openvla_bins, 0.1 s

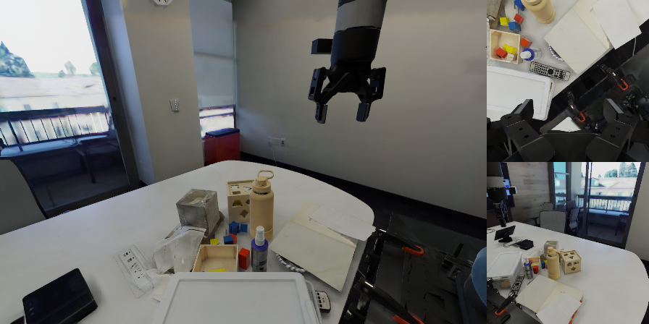R 206 -90 411, 1 93 36, 99 -7 14, 85. Camera 563, -2 -93 -36

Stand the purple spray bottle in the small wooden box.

115 141 142 128 114 122 255
